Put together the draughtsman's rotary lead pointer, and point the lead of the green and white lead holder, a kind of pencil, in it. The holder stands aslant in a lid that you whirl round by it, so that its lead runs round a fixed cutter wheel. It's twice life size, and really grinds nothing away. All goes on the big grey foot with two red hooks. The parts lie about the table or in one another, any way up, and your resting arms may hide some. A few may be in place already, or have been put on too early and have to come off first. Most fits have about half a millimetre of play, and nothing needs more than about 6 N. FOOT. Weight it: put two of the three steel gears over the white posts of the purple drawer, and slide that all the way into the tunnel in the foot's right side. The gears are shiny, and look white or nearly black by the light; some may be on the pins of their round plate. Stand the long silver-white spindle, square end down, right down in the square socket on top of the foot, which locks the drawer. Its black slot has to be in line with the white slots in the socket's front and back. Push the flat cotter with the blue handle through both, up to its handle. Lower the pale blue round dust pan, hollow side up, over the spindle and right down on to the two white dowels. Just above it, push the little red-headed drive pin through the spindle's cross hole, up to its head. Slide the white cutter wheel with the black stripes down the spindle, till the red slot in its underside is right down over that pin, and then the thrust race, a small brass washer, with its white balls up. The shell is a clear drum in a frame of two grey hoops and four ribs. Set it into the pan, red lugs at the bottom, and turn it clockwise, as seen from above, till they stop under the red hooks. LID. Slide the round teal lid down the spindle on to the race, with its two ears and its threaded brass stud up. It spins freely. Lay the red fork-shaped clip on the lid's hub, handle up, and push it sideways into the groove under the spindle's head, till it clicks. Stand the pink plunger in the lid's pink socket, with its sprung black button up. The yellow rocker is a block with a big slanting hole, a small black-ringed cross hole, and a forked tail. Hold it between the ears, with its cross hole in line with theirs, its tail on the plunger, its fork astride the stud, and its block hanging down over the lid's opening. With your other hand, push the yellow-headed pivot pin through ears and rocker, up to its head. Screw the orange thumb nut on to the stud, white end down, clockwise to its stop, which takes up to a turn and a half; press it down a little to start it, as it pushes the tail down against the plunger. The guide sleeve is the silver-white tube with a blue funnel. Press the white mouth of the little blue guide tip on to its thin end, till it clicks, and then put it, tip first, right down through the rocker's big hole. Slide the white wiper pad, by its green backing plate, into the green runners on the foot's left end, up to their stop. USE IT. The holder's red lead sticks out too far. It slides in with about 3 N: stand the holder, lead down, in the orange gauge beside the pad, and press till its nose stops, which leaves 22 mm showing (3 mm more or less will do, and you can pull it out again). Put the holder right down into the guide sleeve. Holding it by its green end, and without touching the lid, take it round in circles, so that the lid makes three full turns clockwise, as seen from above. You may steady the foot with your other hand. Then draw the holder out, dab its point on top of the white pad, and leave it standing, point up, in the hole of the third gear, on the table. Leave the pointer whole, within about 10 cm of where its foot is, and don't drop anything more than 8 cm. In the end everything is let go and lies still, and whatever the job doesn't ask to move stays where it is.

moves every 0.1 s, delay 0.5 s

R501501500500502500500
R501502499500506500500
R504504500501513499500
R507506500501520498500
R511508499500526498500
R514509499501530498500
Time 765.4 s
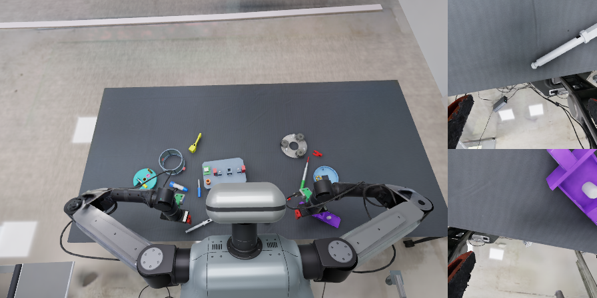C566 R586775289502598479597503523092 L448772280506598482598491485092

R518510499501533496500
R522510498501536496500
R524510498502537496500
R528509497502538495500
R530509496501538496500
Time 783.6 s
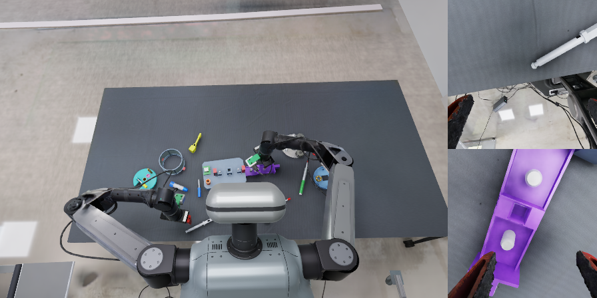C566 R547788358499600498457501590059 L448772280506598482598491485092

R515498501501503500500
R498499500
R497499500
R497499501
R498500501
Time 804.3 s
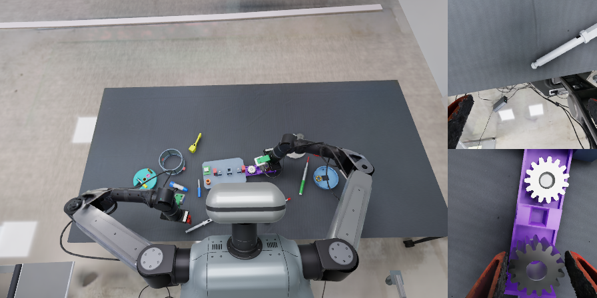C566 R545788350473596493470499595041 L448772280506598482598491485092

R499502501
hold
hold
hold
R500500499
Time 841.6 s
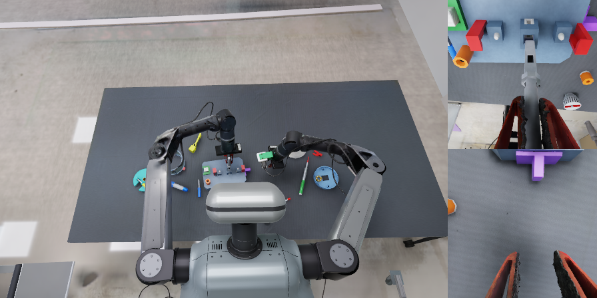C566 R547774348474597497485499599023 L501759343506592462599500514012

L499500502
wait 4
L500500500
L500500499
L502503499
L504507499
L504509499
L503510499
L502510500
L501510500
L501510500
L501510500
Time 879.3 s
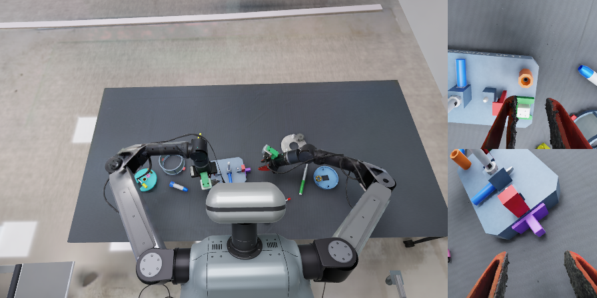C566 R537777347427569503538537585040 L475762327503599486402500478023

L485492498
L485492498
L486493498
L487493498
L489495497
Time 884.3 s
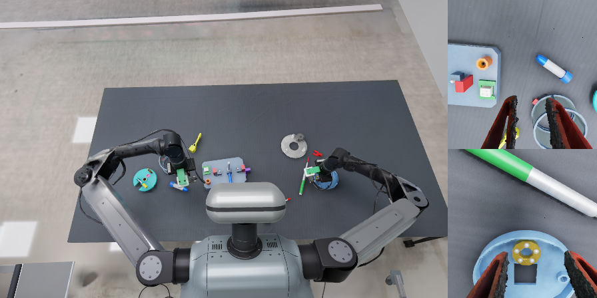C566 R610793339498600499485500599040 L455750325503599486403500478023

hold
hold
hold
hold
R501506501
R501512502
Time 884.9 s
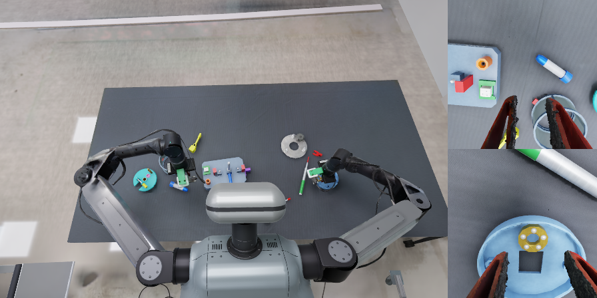C566 R613792338501600500484501599040 L455750325503599486403500478023

R500516502
R499513502
R497512501
R497512501
R497511500
R497506500
R497503501
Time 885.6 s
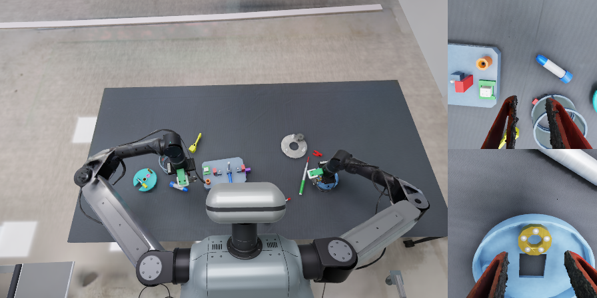C566 R614796339501600500485501599040 L455750325503599486403500478023

R498501502500499501460
R498501502500499501460
R498500501500500501471
R498500501500500500471
R498500501500500500471
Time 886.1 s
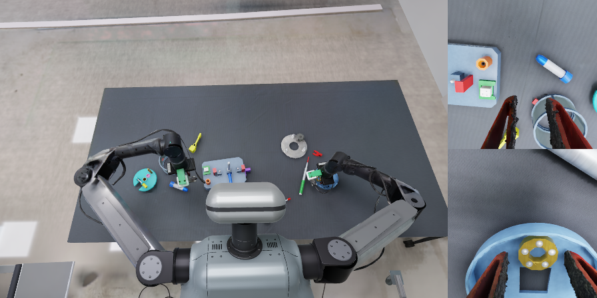C566 R614800338501600499485501599040 L455750325503599486403500478023

R498493501
R498485501
R499475501
R501468502
R504477502
R504489502
R503496500
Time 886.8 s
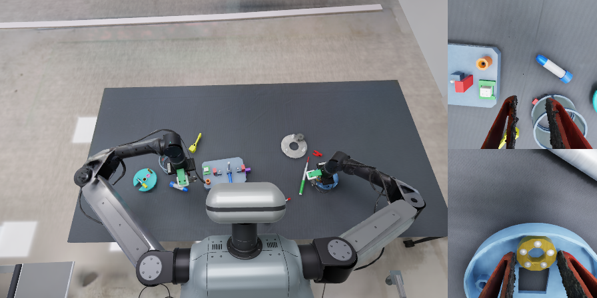C566 R614800339501600499484501599029 L455750325503599486403500478023

R502498498
R502499498
R501499498
hold
hold
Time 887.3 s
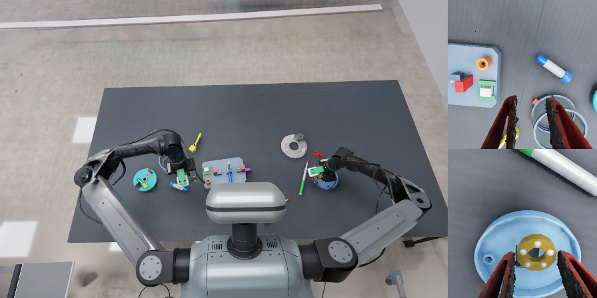C566 R613791340501600499484501599029 L455750325503599486403500478023

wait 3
R495494501
R490490502
R484485505
R481482506
R485488505
R492495505
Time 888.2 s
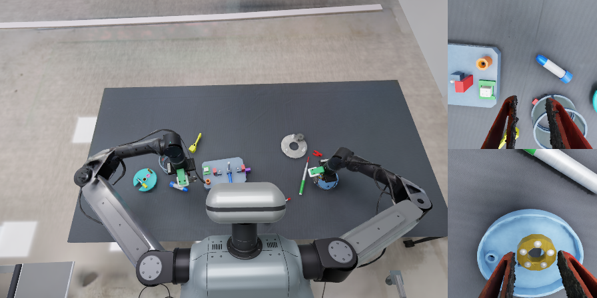C566 R614791339501600499484501599029 L455750325503599486403500478023

R498499502
R498500501
hold
hold
hold
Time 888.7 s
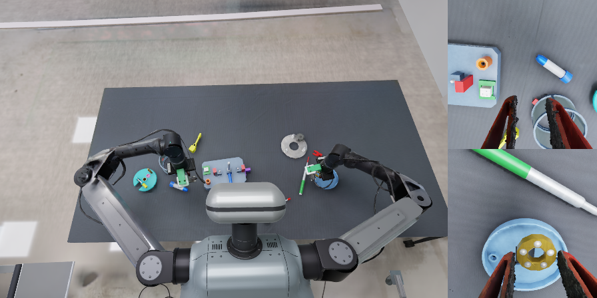C566 R608785340501600499485501599029 L455750325503599486403500478023

R491504503500495500490
R470514510500484500490
R443525515500472500490
R422533514499465501490
R418532508498467502490
R437523503499477502490
R467511499499489501490
R490504499
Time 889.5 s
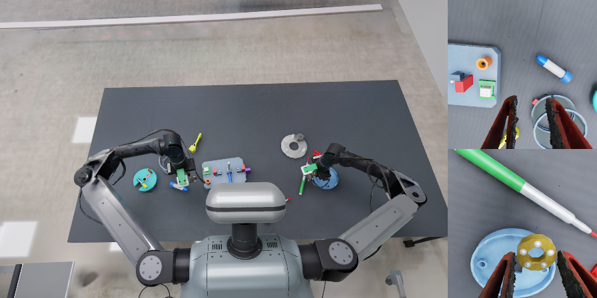C566 R602787342502600500471500596029 L455750325503599486403500478023

R501502500
R502502500
R502502500
R502501500
hold
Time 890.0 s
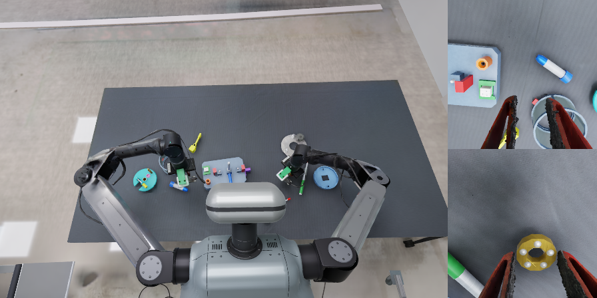C566 R575796345500600499437501578029 L455750325503599486403500478023

hold
R500503500
R500504500
R500505500
R499504500
R498504500
R497503500
R497503500
R498503500
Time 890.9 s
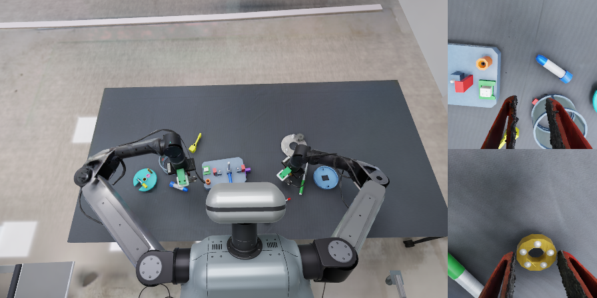C566 R576797345501600499437501578029 L455750325503599486403500478023

R498502500
R498502500
R498503501
R498503501
R498503500
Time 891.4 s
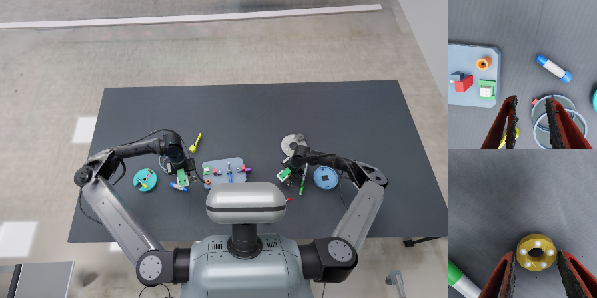C566 R576799345501600499437502578029 L455750325503599486403500478023

R498503500
R498503500
R498503501
R498502501
R498502500
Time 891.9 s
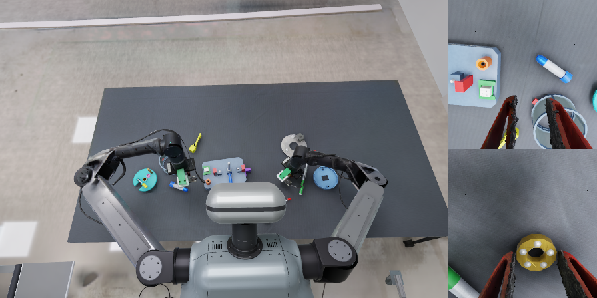C566 R576800345501600499437502578029 L455750325503599486403500478023

R497502500
R497502500
R498502500
R498502500
R498502500
R498502500
R499500500
R500499500
R500499500500500501514
R500499500500500501510
R500499499500500501507
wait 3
R502489500
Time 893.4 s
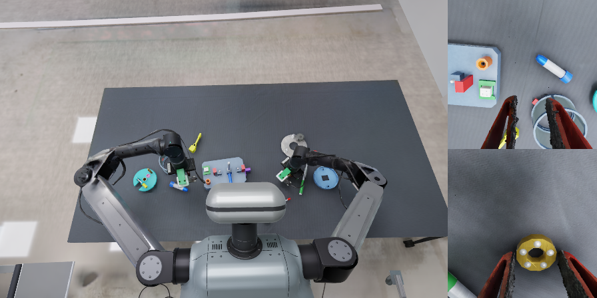C566 R576801345501600499437501578034 L455750325503599486403500478023

R501479501
R501468502
R501462504
R501474504
R502488504
R501497501
hold
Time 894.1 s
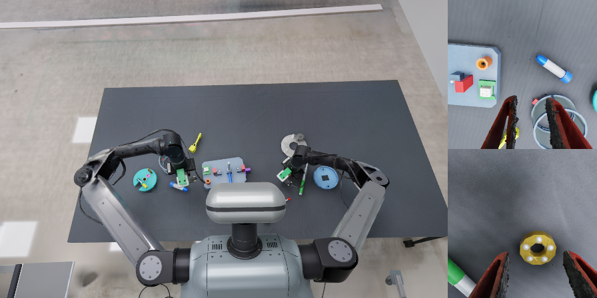C566 R576797344500600498437502577039 L455750325503599486403500478023

R503500499501499499500
R512504499504496498500
R523508500509491497500
R535511497511487495500
R543511493513485492500
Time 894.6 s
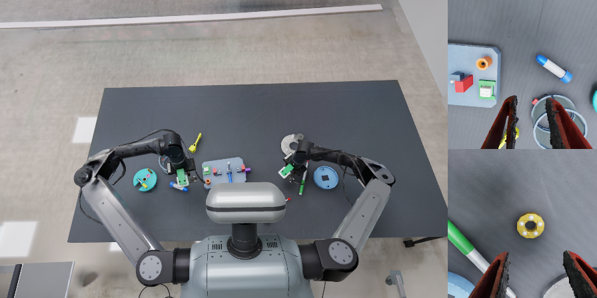C566 R576789346500600499437500577039 L455750325503599486403500478023

R546508490514483491500
R545504486513482490500
R544500485513483489500
R539496485512483488500
R532493484510486489500
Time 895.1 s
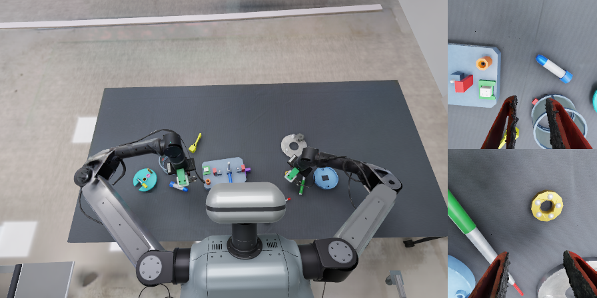C566 R585791347504599514424494565039 L455750325503599486403500478023

R523493486507489492500
R515496489503494495500
R508499494
R502500498
hold
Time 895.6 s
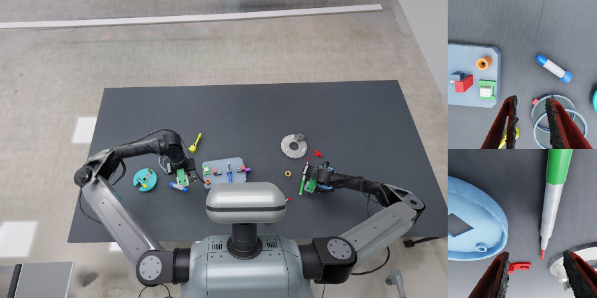C566 R602791345511591540407496536039 L455750325503599486403500478023

hold
hold
R500505501500499500476
R500511502500500500476
R499516501500500500487
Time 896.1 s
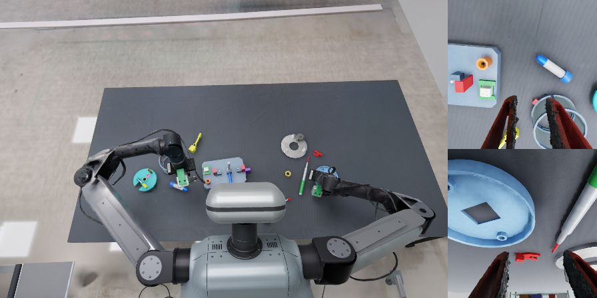C566 R608789341514587547404501527039 L455750325503599486403500478023

R498514501
R497515502
R499515504
R499516505
R498511503
R499510504
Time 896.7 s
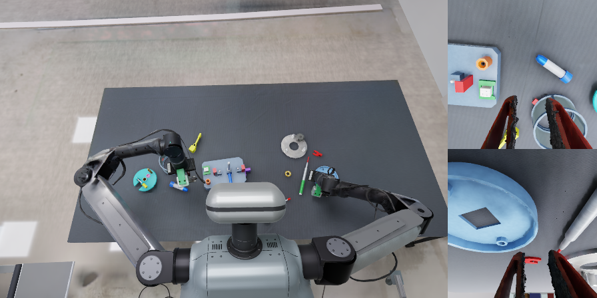C566 R609792342514587548403501526015 L455750325503599486403500478023

R499511505
R499509504
R498505502
R498502501
R499501501500499501484
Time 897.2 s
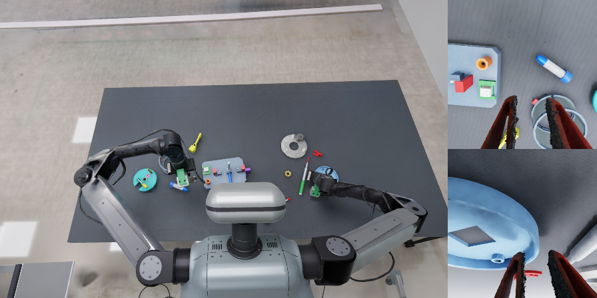C566 R609797343514587548403502526015 L455750325503599486403500478023

R499501501500499500484
hold
hold
hold
hold
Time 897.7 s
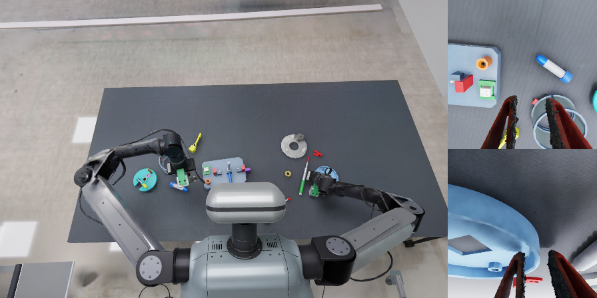C566 R609800344513587548403501525010 L455750325503599486403500478023

R500493500
R500485500
R500475501
R501466503
R502475504
R503487504
R501496501
R501497500
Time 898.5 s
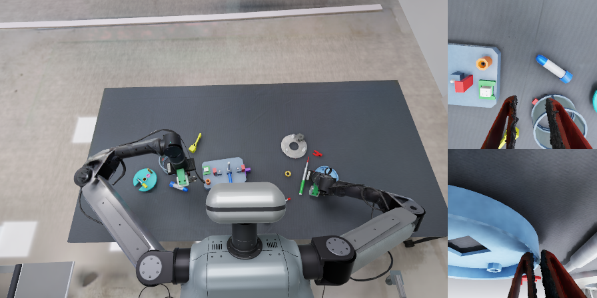C566 R609799344514587547403502525003 L455750325503599486403500478023

R500497500
R500497500
hold
hold
hold
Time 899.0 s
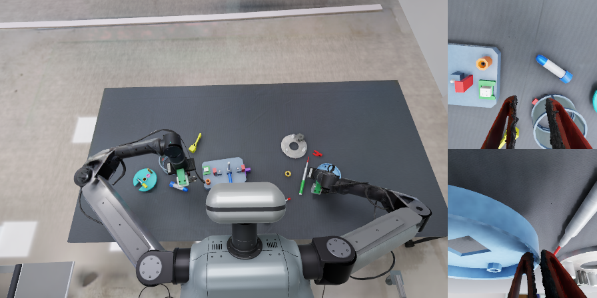C566 R609791345514587548403501525003 L455750325503599486403500478023

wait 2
R493500502500498501497
R474497509499493503497
R447493518498485505497
R417486527499476507497
R394476530499468508497
R378465526500462508497
R369454519503458507497
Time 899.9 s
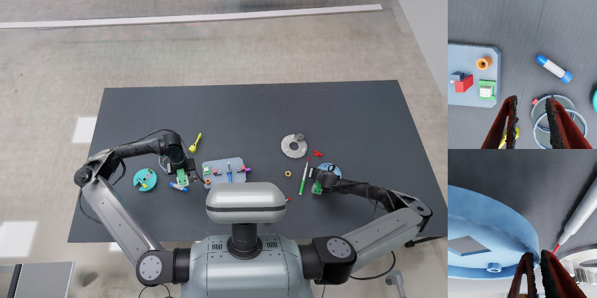C566 R608790345513587547403501524003 L455750325503599486403500478023

R366446506504455506497
R370442492505453504497
R380441479506454502497
R394444469507456501497
R410450463507460500497
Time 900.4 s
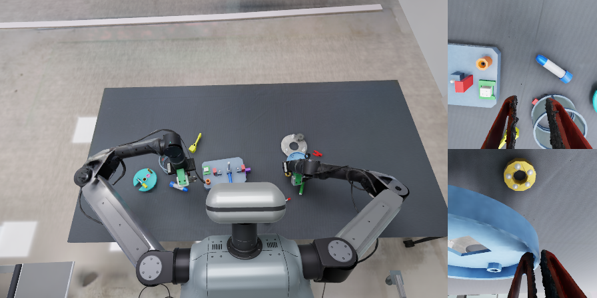C566 R566782352483590541404493474003 L455750325503599486403500478023

R430460463506467499497
R449471468505475499497
R468483479503485499497
R485492491502494500497
R494497498
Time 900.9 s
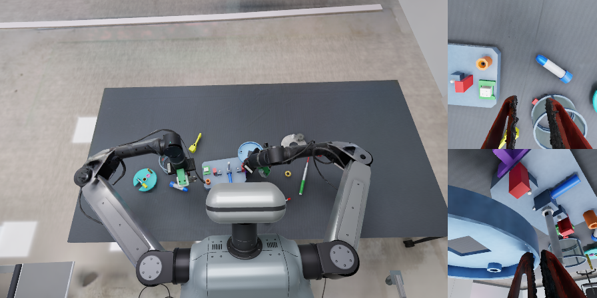C566 R513757342455587521449494414003 L455750325503599486403500478023

R498500500
R498500500
hold
R499508500
R499523500
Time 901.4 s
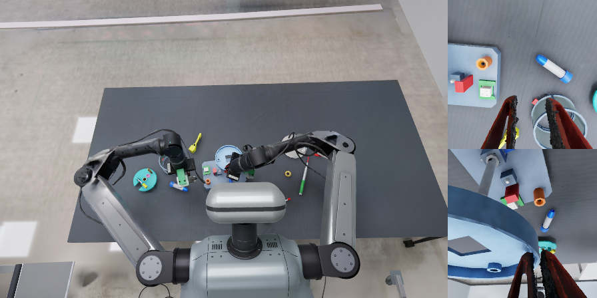C566 R496747330452587511477500403003 L455750325503599486403500478023

R500529498
R500521496
R500509497
R500502500
hold
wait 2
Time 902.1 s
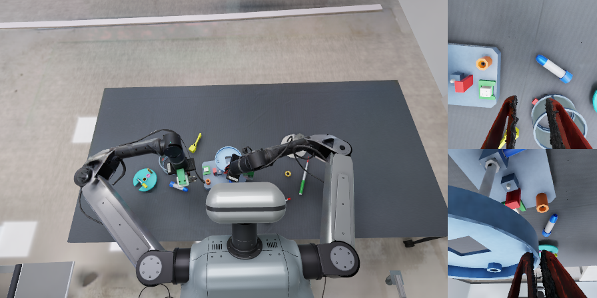C566 R496754331452587512478501403003 L455750325503599486403500478023

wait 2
R501506500
R501512501
R502516500
R502513499
R502513498
R502514499
R502516500
R502517499
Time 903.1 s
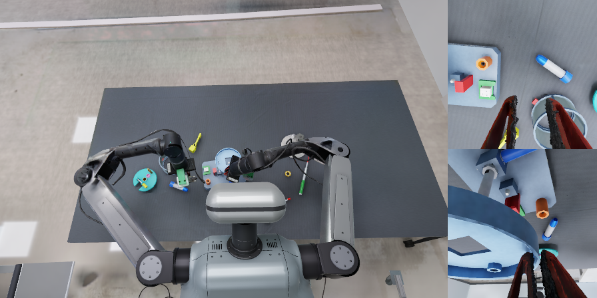C566 R496757331451587512478501402003 L455750325503599486403500478023

R502512499
R502512499
R501513500
R501514500
R502514498
